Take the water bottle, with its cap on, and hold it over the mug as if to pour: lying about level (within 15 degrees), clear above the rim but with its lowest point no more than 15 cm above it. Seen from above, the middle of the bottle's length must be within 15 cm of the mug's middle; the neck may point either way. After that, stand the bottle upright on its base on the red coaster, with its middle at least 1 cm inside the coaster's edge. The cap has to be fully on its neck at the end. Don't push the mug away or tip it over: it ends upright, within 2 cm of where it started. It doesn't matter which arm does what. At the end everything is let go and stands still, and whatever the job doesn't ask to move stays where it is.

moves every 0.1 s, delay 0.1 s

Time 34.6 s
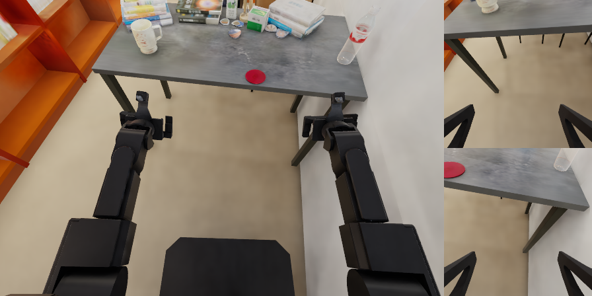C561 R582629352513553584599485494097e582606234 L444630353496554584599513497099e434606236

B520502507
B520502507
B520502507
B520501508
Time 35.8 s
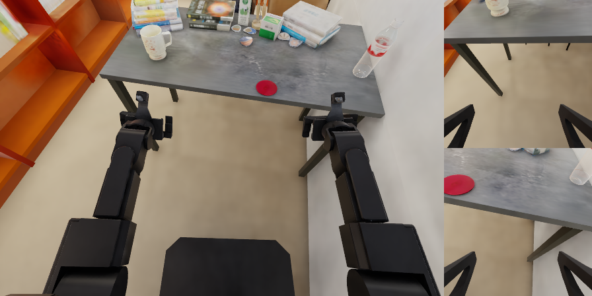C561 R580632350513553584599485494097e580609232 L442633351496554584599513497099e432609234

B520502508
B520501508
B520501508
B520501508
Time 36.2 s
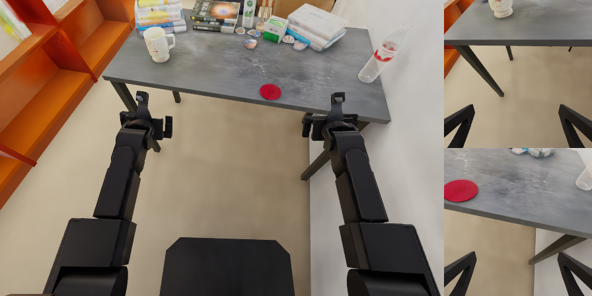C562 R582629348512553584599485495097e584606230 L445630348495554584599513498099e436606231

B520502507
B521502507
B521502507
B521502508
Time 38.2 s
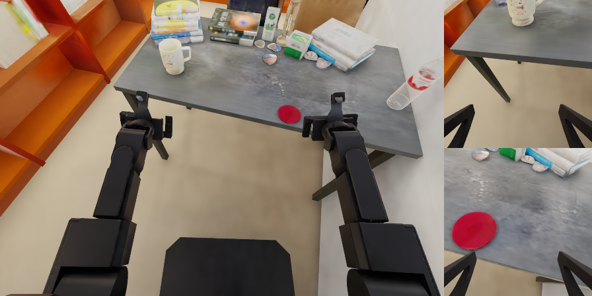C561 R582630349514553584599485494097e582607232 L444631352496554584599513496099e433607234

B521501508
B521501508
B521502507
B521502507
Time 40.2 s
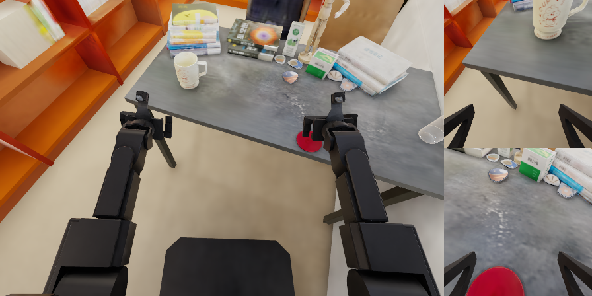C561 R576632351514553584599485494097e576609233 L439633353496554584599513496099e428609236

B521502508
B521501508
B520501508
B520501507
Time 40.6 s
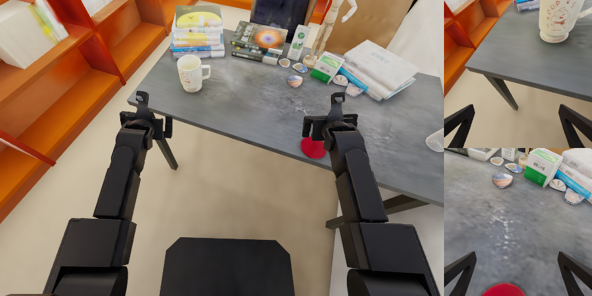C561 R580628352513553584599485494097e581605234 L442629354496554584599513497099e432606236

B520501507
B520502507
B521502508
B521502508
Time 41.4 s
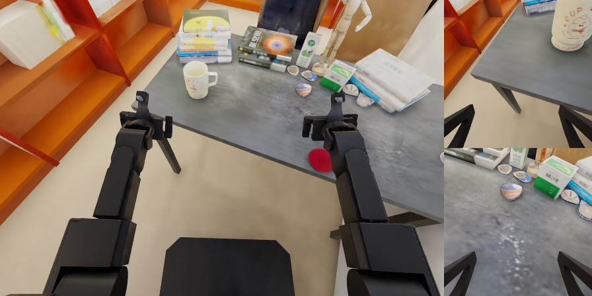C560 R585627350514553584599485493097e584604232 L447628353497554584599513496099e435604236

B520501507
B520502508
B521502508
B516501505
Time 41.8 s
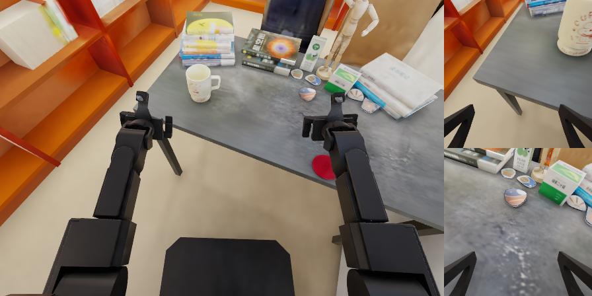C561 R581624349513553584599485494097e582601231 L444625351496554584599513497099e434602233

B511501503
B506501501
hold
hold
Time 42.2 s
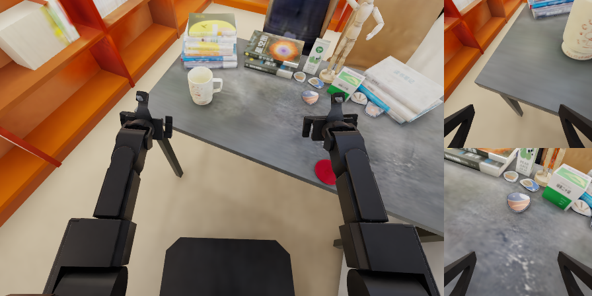C561 R582629351514553584599485494097e582606233 L444631354496554584599513496099e433607236

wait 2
R511500495501505500500
R522500490502510499500
R531501484503514498500
R532504479503515499500
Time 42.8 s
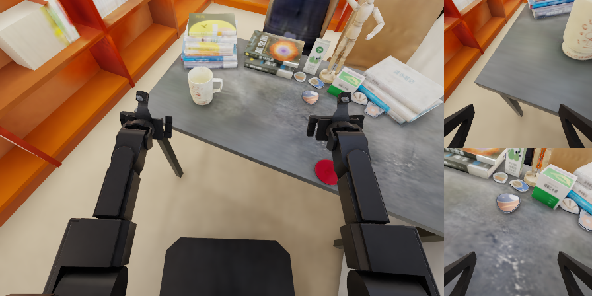C560 R590626348525550583597483481097e581604231 L444628354497554584599513496099e433604236

R524505482502511500500
R527503483502511499500
R532500483503514499500
R528502483502513500500
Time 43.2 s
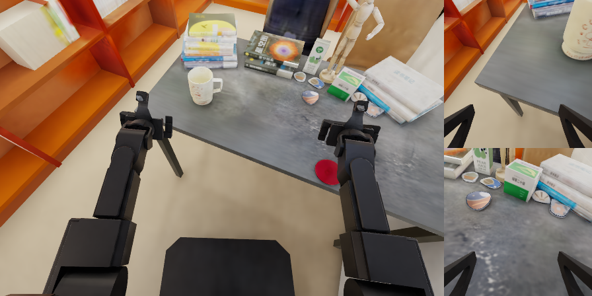C560 R601626342540546579592483464097e578605227 L444628354497554584599513496099e433604236

R527503482502512499500
R531503480503513499500
R530504481502512499500
R530505481501513499500
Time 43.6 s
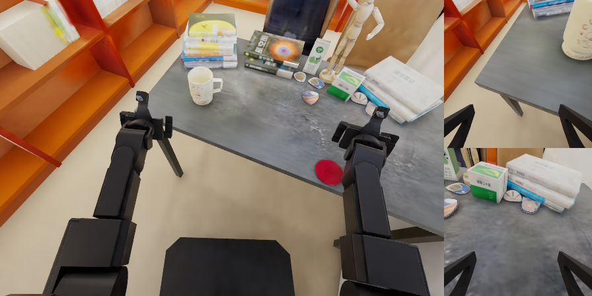C560 R611625337552542574585484450097e576605225 L444628354497554584599513496099e433604236

R532505480502514499500
R529506482501513500500
R530505483501513500500
R531502484503514499500
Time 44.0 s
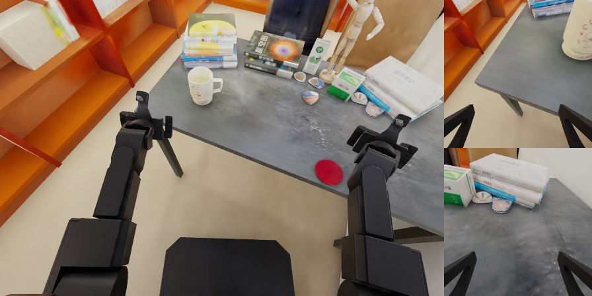C560 R624625329567539564573485433097e574606224 L444628354497554584599513496099e433604236

R528502486502512499500
R528499489503513500500
R532497489504515499500
R527498491503512500500
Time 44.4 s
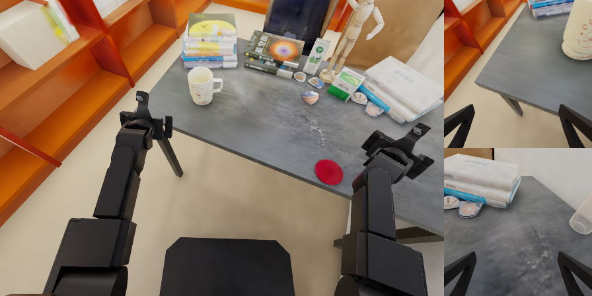C560 R636625322579534551558487420097e573606226 L444628354497554584599513496099e433604236

R526499491503512500500
R531498487504515499500
R525498491503512500500
R525498492503513500500
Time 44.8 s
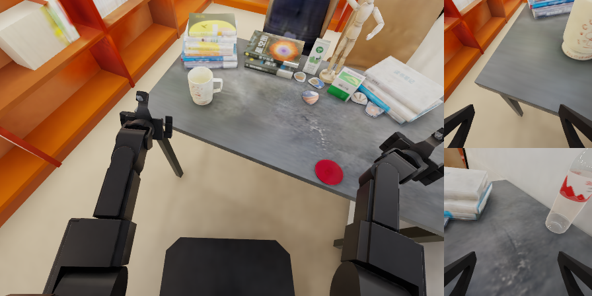C560 R645624317586531540545488412097e573606230 L444628354497554584599513496099e433604236

R531497488504517499500
R523499494503512501500
R521497496503511501500
R527495489504515499500
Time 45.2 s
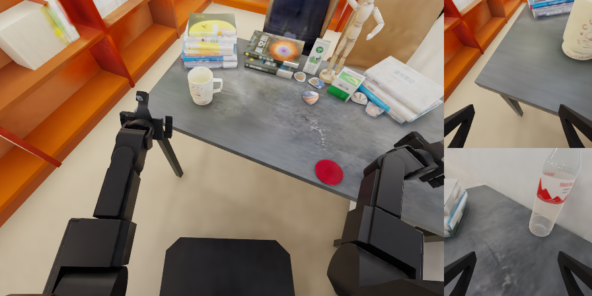C560 R654622312593529524527492404097e574605237 L444628354497554584599513496099e433604236

R522496493503512500500
R520495497503511500500
R519496494504513500500
R518497495504512501500
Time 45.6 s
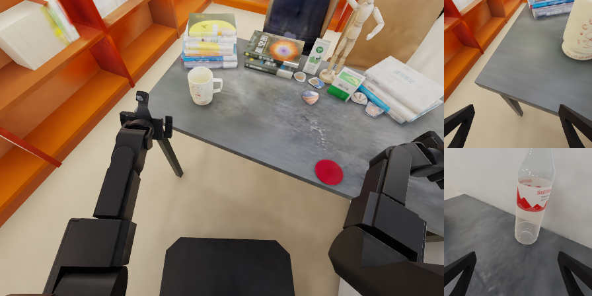C560 R662621308596526508509496401097e575603244 L444628354497554584599513496099e433604236

R523489497503511500500
R528486494503511500500
R522488496502507500500
R510494499501503500500
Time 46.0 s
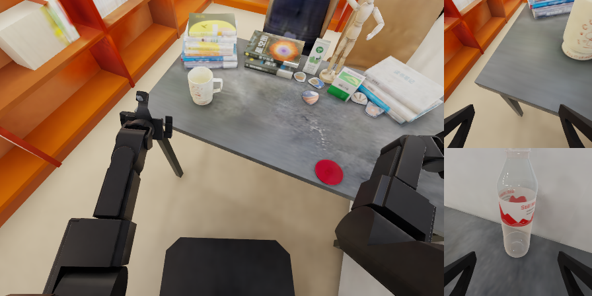C560 R671615306597524497497500400097e579600251 L444628354497554584599513496099e433604236

R501502499
R499504501
R499502500
R499502501
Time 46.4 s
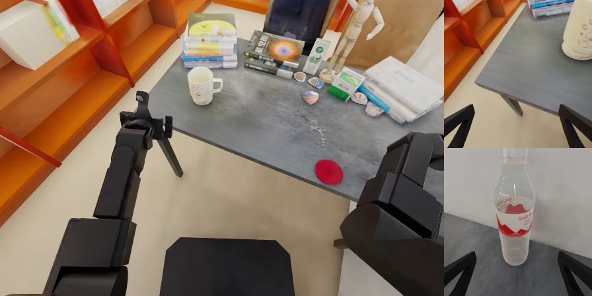C560 R671615306597525496496499400097e580600251 L444628354497554584599513496099e433604236

hold
hold
hold
hold
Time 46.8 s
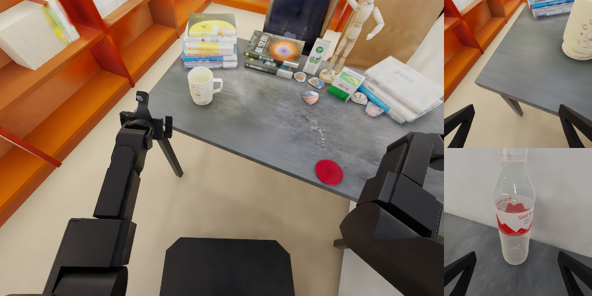C560 R671615306597525496496499400097e580600252 L444628354497554584599513496099e433604236

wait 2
R510500500
R519500501
R529498501501500501500
R533494499
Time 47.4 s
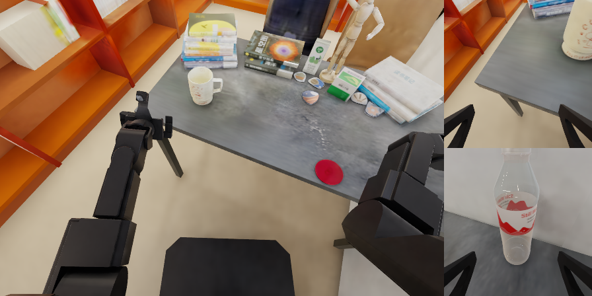C560 R674617307596527496496499400097e582599253 L444628354497554584599513496099e433604236

R528495499
R516499500
R513501500
R514500499
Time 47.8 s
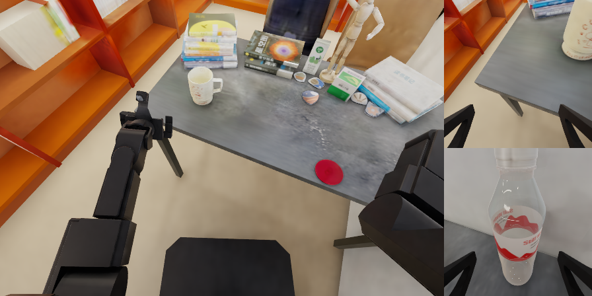C560 R682616307596527496496500400097e588596255 L444628354497554584599513496099e433604236

R516497498
R514496498
R510498499
R510498498
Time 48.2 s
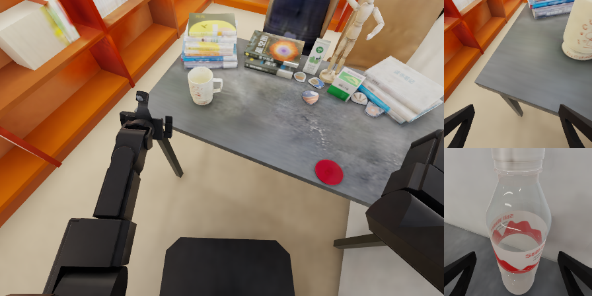C560 R686616307596527496496500400097e591594255 L444628354497554584599513496099e433604236

R512497498
R513496498
R511497499
R507498499
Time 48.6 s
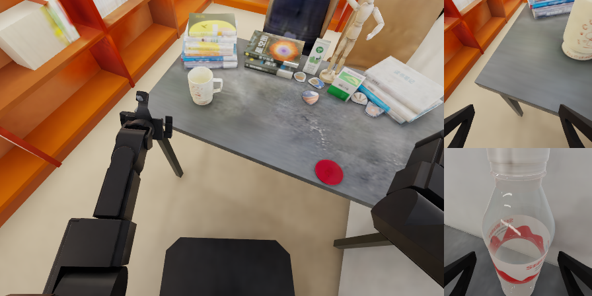C560 R689616307596527496496500400097e593593256 L444628354497554584599513496099e433604236

R504498499
R504497498
R504497499
R504497498
R504497499
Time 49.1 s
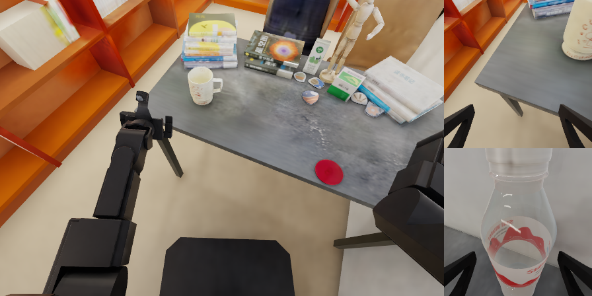C560 R689616307596527496496500400097e593593256 L444628354497554584599513496099e433604236

R503498499
hold
hold
hold
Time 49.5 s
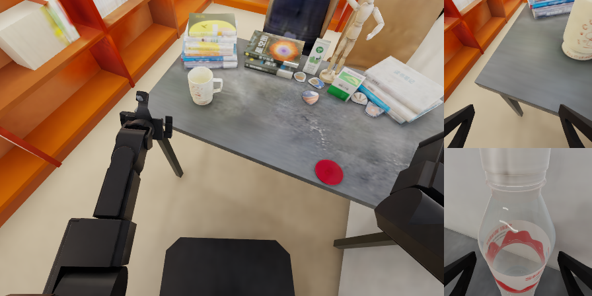C560 R690615307596526496496500400097e594593256 L444628354497554584599513496099e433604236

R500500500500500500460
R500500500500500500460
R500500500500500500460
R500500500500500500460
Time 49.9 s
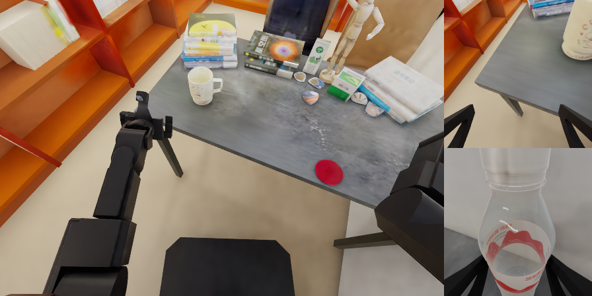C560 R690615307596526496496500400053e594593256 L444628354497554584599513496099e433604236

R500500500500500499460
R500500500500500500460
R499501500500500500460
R491489503
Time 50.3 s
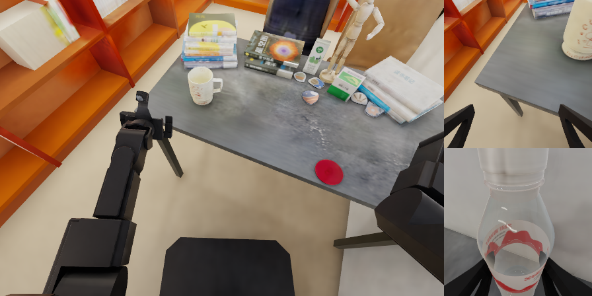C560 R690615307596526496496500400053e593593256 L444628354497554584599513496099e433604236

R482479507
R472475514
R465481518500498497490
R463488517
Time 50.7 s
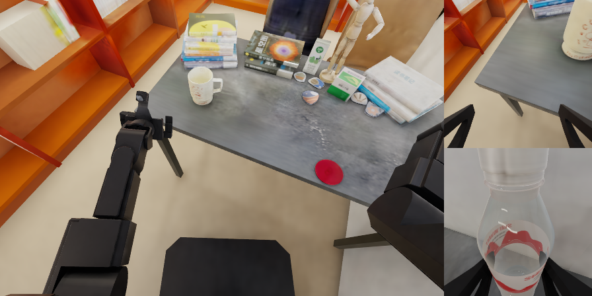C560 R682608310596527494494501400053e590594257 L444628354497554584599513496099e433604236

R475491512
R476490512499494495490
R471489513496491491490
R473493509497492491490
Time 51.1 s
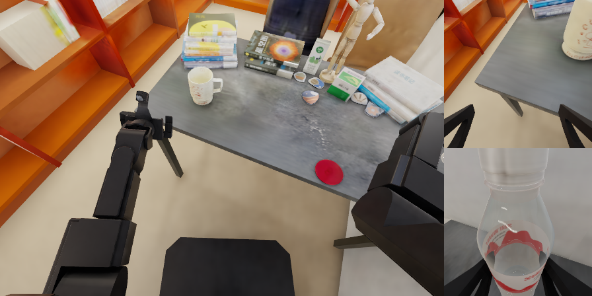C560 R675604315597524498498500400053e585596258 L444628354497554584599513496099e433604236

R469501511496491492490
R467496512495489490490
R471494511495490490490
R468497511496490491490
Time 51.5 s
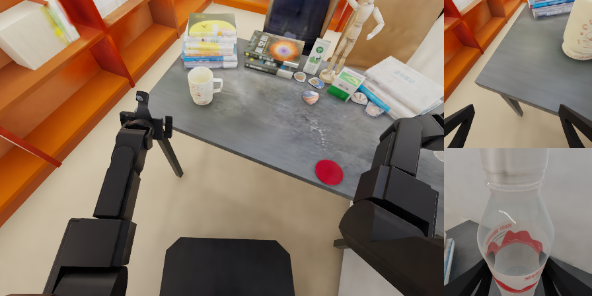C560 R663602320599512510511493401052e580599253 L444628354497554584599513496099e433604236

R466496513495490490490
R466496512496490491490
R464499513496490492490
R464496512495490490490
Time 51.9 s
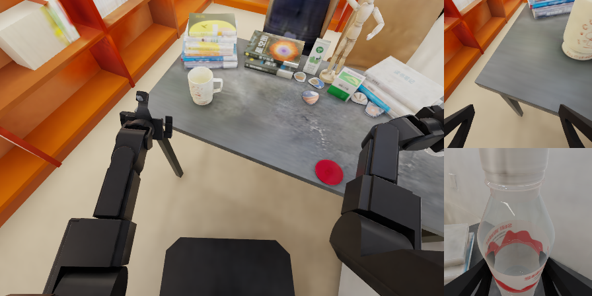C560 R652600326598501522521485403052e576601250 L444628354497554584599513496099e433604236

R463498514496490491490
R461499514496489491490
R460499514495489491490
R459499513496490491490
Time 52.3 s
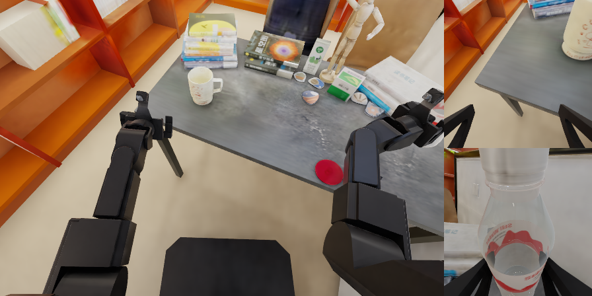C560 R641598332594492533530477407052e573603247 L444628354497554584599513496099e433604236

R472501508498494495490
R472501509497493495490
R467499511496492492490
R460500514496490491490
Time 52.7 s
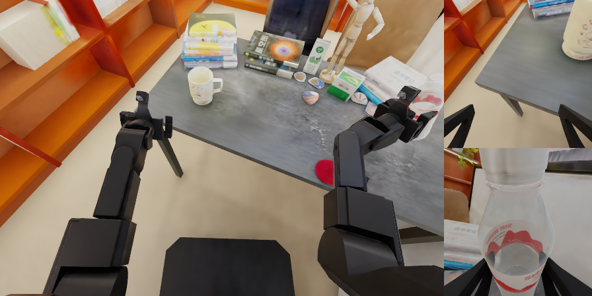C560 R630596337589484543537470412052e570604246 L444628354497554584599513496099e433604236

R470503509497493495490
R471505508496493495490
R467503510495492492490
R458504514495490492490
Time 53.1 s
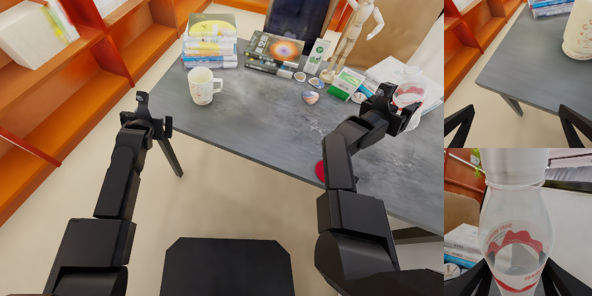C560 R619594343583478552542463417052e569604246 L444628354497554584599513496099e433604236

R469506509496493496490e500501498
R470506508496493495490e502501498
R466504510496492492490
R462503512495491491490
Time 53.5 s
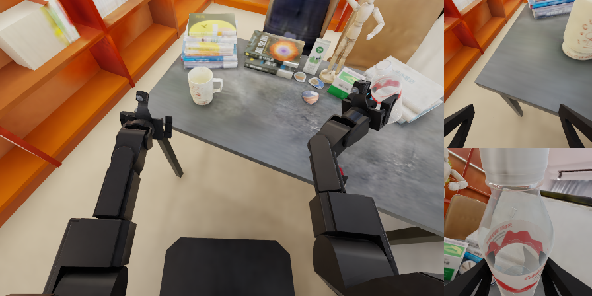C560 R609594348576476560547457423052e568604246 L444628354497554584599513496099e433604236

R472505508497494495490
R471504508497494495490
R465503512496492493490e500499503
R457501515496490493490e500499506
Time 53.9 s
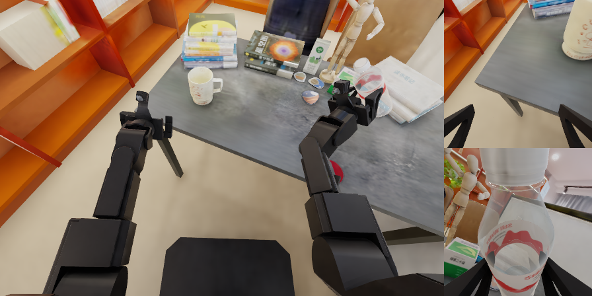C560 R598594352568472568549448430052e568604247 L444628354497554584599513496099e433604236

R469502510497493494490
R474500510498494495490
R468497514498493493490
R458495518497491492490
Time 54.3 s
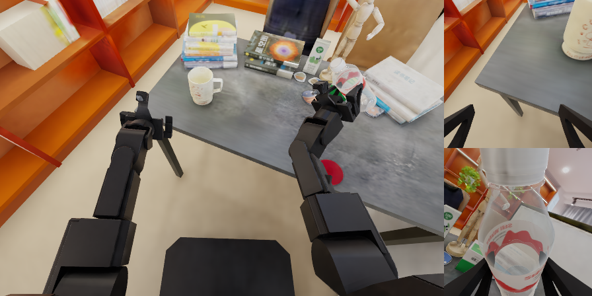C560 R587595357559470575550440437052e568603248 L444628354497554584599513496099e433604236

R470495513499493495490
R470495512499493496490e501497511
R465496514498493494490e502496512
R457493518498490491490
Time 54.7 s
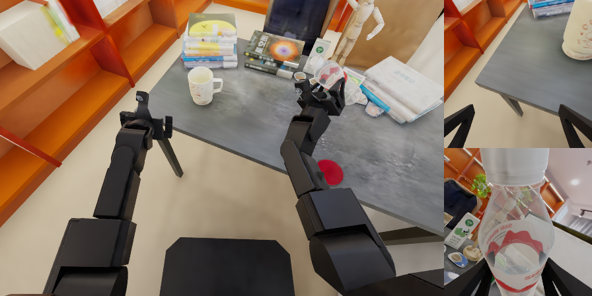C560 R577595361551470581551435444052e567603251 L444628354497554584599513496099e433604236

R473493514499493494490
R474494512499494494490
R467496514498493493490
R458495517498491492490
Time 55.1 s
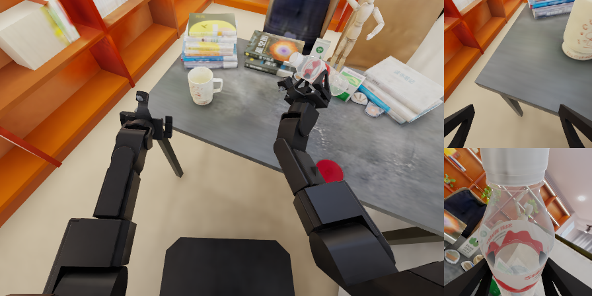C560 R567594367540469586550429451052e567601254 L444628354497554584599513496099e433604236

R471493512499493495490
R469495511499493495490e500495514
R465495512498492493490
R457493517498490491490
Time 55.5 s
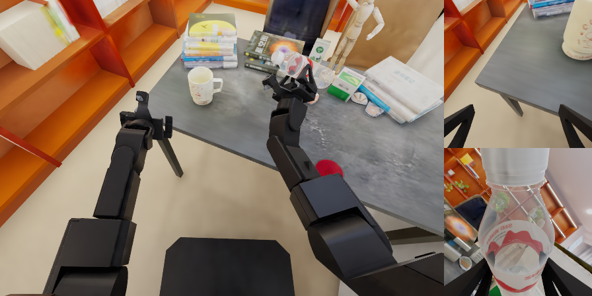C560 R556594372530471591549423459052e567600258 L444628354497554584599513496099e433604236

R475491511500494495490
R473494512499494495490
R465496513498492492490
R456494516498490491490
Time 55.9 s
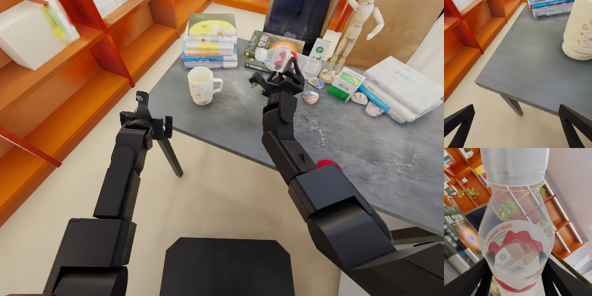C560 R545594378517473595544416468052e567597264 L444628354497554584599513496099e433604236

R468492511499493495490
R468492510499493495490e499490518
R464494512498491492490e500488520
R457492516498489490490
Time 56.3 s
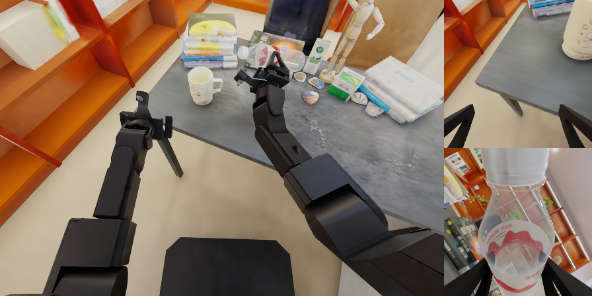C560 R534593382507476597541412475052e566595269 L444628354497554584599513496099e433604236

R477491511500494495490
R474494509499493494490
R464498511497491492490
R458493513498489491490
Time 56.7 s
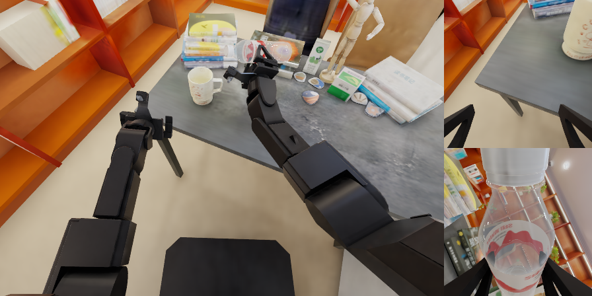C560 R524593388493482598533407485052e565590276 L444628354497554584599513496099e433604236

R457487515499489491490
R457488514498489491490
R462492512498490492490e492479525
R463492511498490492490e492478524
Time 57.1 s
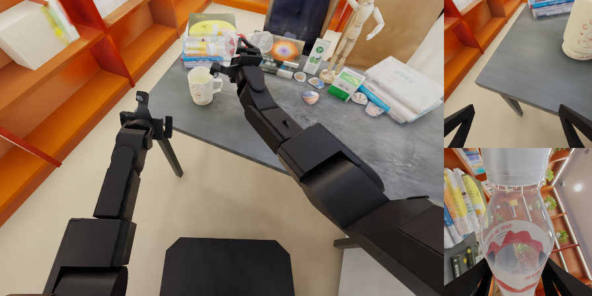C560 R510591394478488597524403493052e562584284 L444628354497554584599513496099e433604236

R466494511498489490490
R472493511499492492490
R477494506499494495490
R478495504499494496490
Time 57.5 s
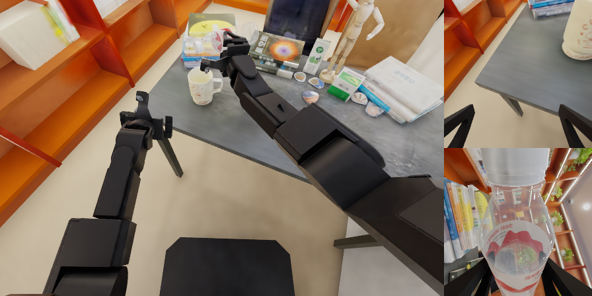C560 R501590398467495594514401500052e561577291 L444628354497554584599513496099e433604236

R481496503499494495490
R482494504499495496490
R483491503501495497490
R483492503501496497490e494487511
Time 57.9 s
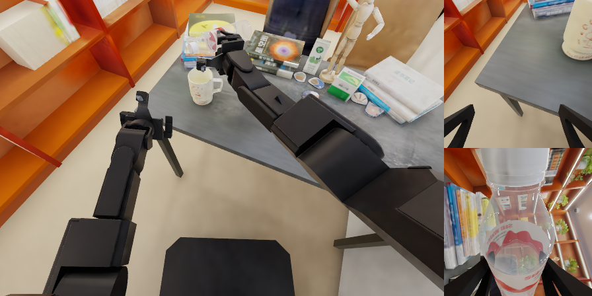C560 R497590400461499592510401503052e559574294 L444628354497554584599513496099e433604236

R484495502500496497490e495486511
R485494502500496496490
R488494503500496497490
R489495502500497498490
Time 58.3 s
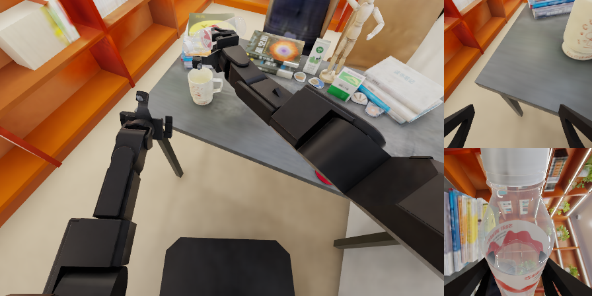C560 R494589401458502591506400505052e558571297 L444628354497554584599513496099e433604236

R491496501
R491495499
R491495498
R492495499
